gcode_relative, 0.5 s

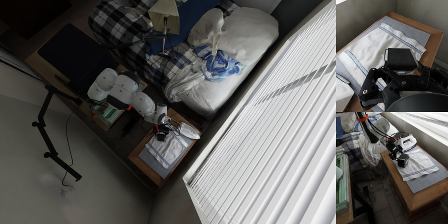R 515 -25 350, 37 -58 -72, -84 -54 1, 85. Camera 616 -35 1624, -15 18 -97, 78 62 0

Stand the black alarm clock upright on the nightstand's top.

G91 G1 X-1.2 Y0.3 Z0.1 A-0.3 B0.5 C0.1 S87.4
